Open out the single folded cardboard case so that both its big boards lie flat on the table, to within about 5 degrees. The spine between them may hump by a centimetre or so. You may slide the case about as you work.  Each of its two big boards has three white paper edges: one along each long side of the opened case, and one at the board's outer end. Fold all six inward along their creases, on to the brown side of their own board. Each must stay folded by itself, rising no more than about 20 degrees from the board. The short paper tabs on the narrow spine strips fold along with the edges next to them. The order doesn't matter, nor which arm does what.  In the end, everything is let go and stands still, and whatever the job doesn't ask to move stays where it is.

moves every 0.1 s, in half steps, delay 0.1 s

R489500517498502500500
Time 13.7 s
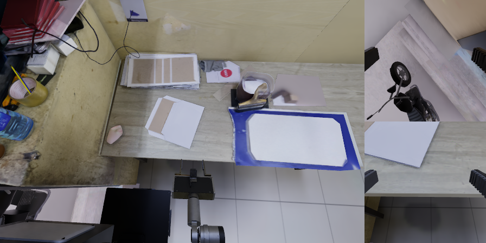C569 R506700279502561579600502496092e514682156 L290639297502595531571521432093e257625269

R476496533496506500500
R458494565492512500491
R441494590488516501491
R434490600488518501489
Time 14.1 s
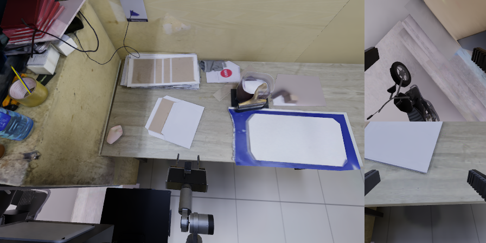C569 R500701288508567574599501489086e503692175 L290639297502595531571521432093e257625269

R430490602488518499492
R426490604488516499490
R428492602488516501492
R428496602488514501491
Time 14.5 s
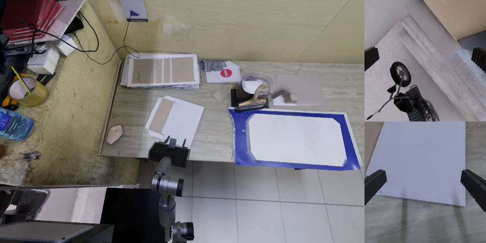C569 R488702306517574566597498477075e483695209 L290639297502595531571521432093e257625269

R430498598488514499493
R428508600490512499493
R428514600494508500495
R433526594496504500500
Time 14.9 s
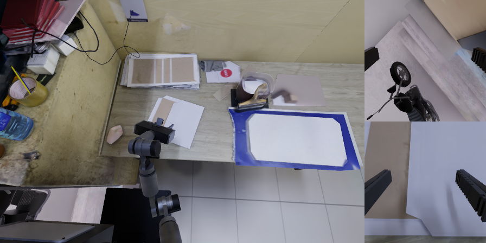C569 R472705330525580554594494466064e469684234 L290639297502595531571521432093e257625269

R435532590498502500500
R444532573
R453526561
R468518542
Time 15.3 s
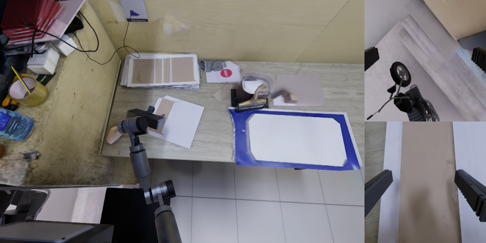C569 R461713346526581552593493464063e465674245 L290639297502595531571521432093e257625269

R479508525
R487500513
R492496504
R494496502
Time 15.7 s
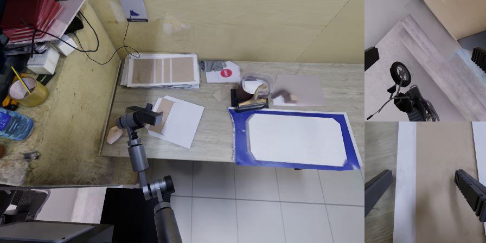C569 R458715351526581552593493464063e464671249 L290639297502595531571521432093e257625269

R492496502
R492496502
R494496502
R496498502
R496498502
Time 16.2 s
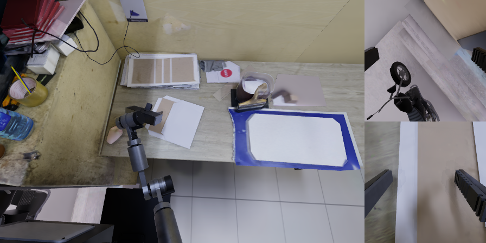C569 R458715351526581552593493464063e464671248 L290639297502595531571521432093e257625269

hold
hold
hold
R500504500
R498508500
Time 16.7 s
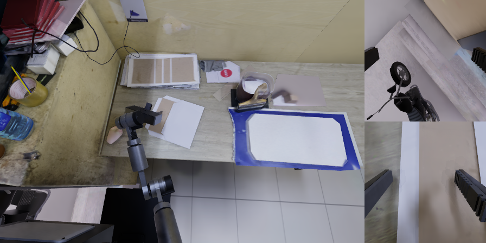C569 R458715351526581553593493464063e464671249 L290639297502595531571521432093e257625269

R498508500
R498506500
R500506500
R500506500
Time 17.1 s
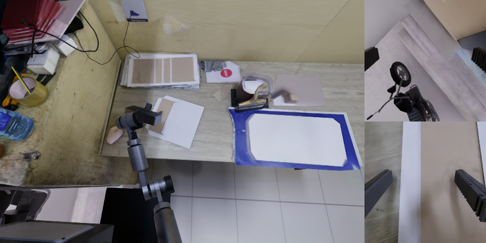C569 R457716351526581553593494464063e464671248 L290639297502595531571521432093e257625269

R498506500
R498506500
R500504502
R500504502
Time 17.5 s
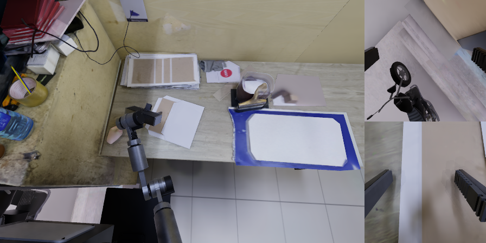C569 R457717351526581553593494464063e464671248 L290639297502595531571521432093e257625269

R498506500
R500506500
R500504500
R500506500
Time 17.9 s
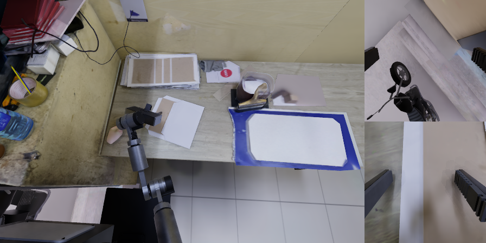C569 R457718352525581553593494464063e464671248 L290639297502595531571521432093e257625269

R500506500
R500506500
hold
hold
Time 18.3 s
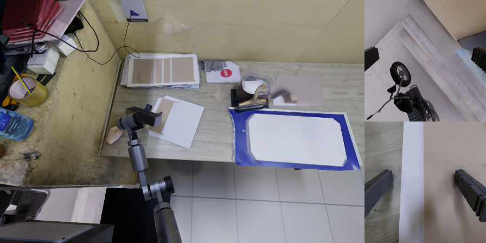C569 R456719352525581553593494464062e464672248 L290639297502595531571521432093e257625269

hold
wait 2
R504502498500500498490
R510502495500500498490
R508504496500500502492
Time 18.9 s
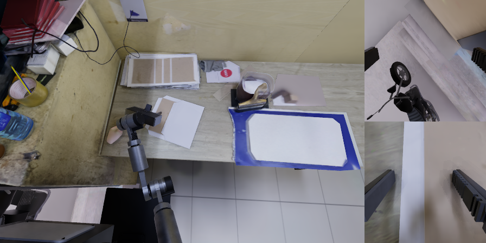C569 R457719352526581553593494464056e464672248 L290639297502595531571521432093e257625269

R504504498502500504500
R502502500502500506500
R504502498503500510500
R504500498505500510500
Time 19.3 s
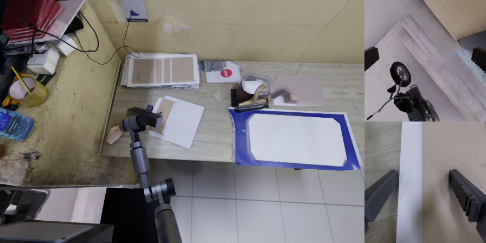C569 R458719351523580555593498464051e465674246 L290639297502595531571521432093e257625269

R502498498505500510500
R498500500500500504505
R494502502498502498506
R494500502
